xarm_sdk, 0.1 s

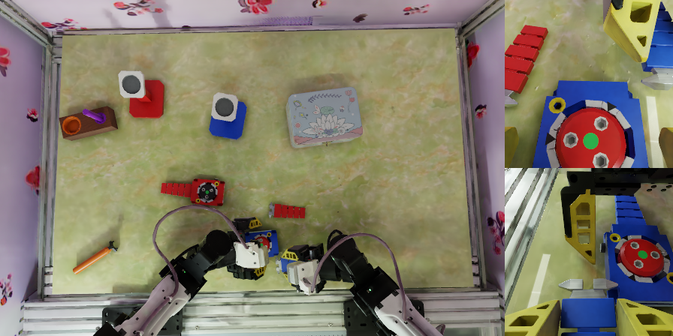R 136 -61 45, -4 84 -54, 99 9 6, 35. L 185 1 25, 10 -81 -58, -99 -10 -2, 93. Camera 307 20 862, 9 0 -100, -2 -100 0
right.set_servo_cartesian([135.7, -60.9, 44.7, 173.5, -56.8, 100.4])
right.set_gripper_position(321)
left.set_servo_cartesian([184.7, 0.9, 25.4, -178.0, -54.4, -85.7])
left.set_gripper_position(847)

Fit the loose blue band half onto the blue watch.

right.set_servo_cartesian([133.7, -62.8, 42.5, 173.8, -56.7, 99.9])
right.set_gripper_position(185)
left.set_servo_cartesian([183.9, -0.2, 23.3, -180.5, -53.8, -85.2])
left.set_gripper_position(850)
